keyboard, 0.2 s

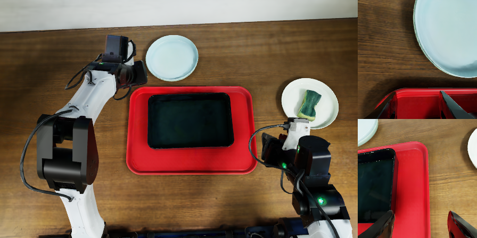R 239 757 242, -13 63 77, 98 21 -1, 47. L -138 823 471, 23 85 47, 95 -31 8, 37. Camera 916, -1 93 37, 100 2 0

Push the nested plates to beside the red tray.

R> r1 L> a3 f6 w15 l1 x1
